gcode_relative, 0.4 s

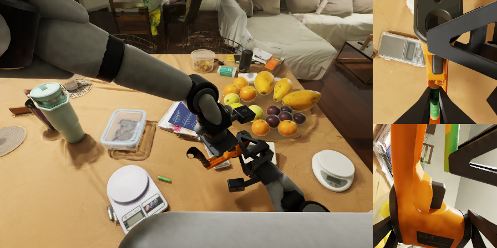R 407 -99 155, 87 49 1, -13 21 97, 72. L 382 -39 162, 17 -32 -93, -88 -48 0, 9. Base. Camera 63 59 591, 70 1 -71, 1 -100 0

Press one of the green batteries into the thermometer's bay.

T1 G91 G1 X0.0 Y0.0 Z0.0 A0.0 B0.0 C0.0 S31.7
T2 G91 G1 X5.3 Y-3.2 Z-3.9 A-1.4 B-0.2 C0.5 S0.0
